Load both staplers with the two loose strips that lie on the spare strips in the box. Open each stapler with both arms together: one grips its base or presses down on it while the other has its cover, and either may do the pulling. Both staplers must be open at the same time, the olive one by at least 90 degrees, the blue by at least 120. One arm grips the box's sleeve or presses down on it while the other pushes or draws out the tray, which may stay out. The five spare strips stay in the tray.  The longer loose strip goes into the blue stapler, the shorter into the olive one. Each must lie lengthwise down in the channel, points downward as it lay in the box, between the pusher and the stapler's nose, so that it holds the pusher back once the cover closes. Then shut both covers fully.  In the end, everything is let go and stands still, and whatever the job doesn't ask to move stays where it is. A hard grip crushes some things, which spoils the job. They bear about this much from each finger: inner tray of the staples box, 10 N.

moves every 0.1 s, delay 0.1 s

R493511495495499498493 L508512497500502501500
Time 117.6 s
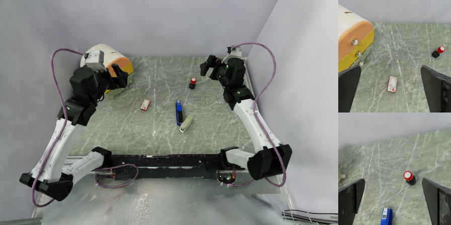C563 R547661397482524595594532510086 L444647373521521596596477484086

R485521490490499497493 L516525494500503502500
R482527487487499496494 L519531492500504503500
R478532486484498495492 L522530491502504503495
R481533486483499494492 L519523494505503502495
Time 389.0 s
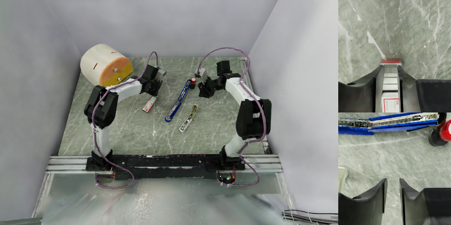C563 R542712390439573531544499590019 L480726402529580553587501451018

hold
L504499494493500503500
L509500488487499507500
L512500484481499510500
L514501476478499512500
L510506469476499512500
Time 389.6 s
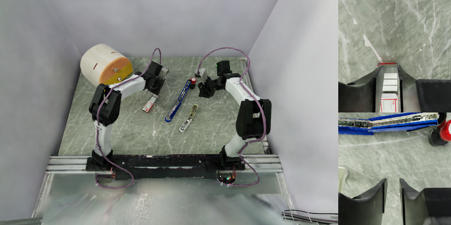C563 R542712390439573531544499590019 L485725403524586545587501451018

L504510466476499513500
L500513468479498512500
L498513472482498510500
L498510475486498508500
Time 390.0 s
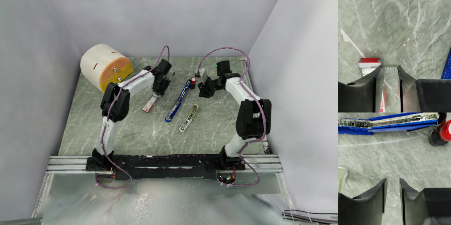C563 R542712390439573531544499590019 L488729397516594529587500451018

L497505482491499505500
L498502486493499504500
L499502489495499503500
L501503490495499503500
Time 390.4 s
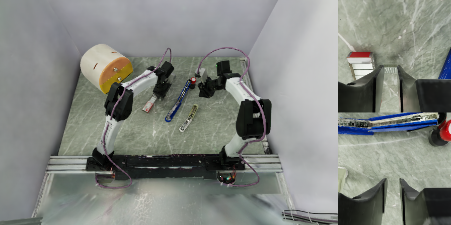C563 R542712390439573531544499590019 L488731394512597523588501452018

L500506490495500503500
L500506491495500503500
L499503493496500502500
L499500494497500501500
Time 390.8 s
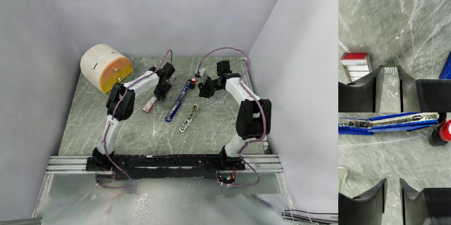C563 R542712390439573531544499590019 L488733393510597520588501452018

L499497495
L499496495
L499496495
L499496495
L499496495
L500496497
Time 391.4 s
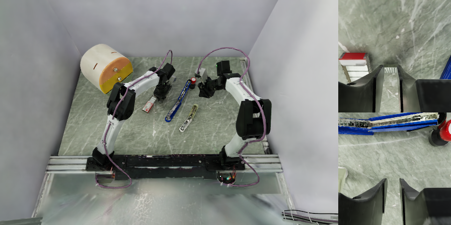C563 R542712390439573531544499590019 L488734392509598519588501452018

L500497498
L501497499
L501498499
L501498499
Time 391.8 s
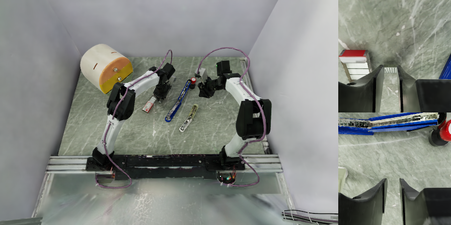C563 R542712390439573531544499590019 L488733392509598518588501452018

L501498500
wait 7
L501499500
L500500500
L500501500
L500502500500500501500
L500503500
L500503500
L500504500
L499505500
L499505500499500501500
L499506499
L499507499
L499507499
L499508499
L499509499498499502500
L499509499
L499509499
L499509499
L498509499
L498509499
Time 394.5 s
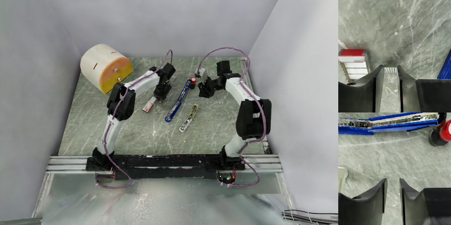C563 R542712390439573531544499590019 L488733392509598518588501452018

L498509499
L498507499
L499503500
L500500500
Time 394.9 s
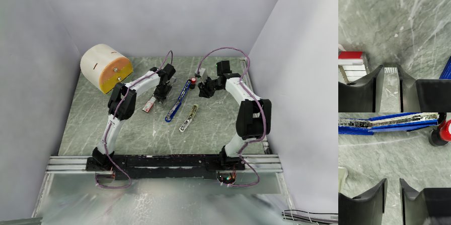C563 R542712390439573531544499590019 L488735392508598517588501453018

hold
hold
hold
hold
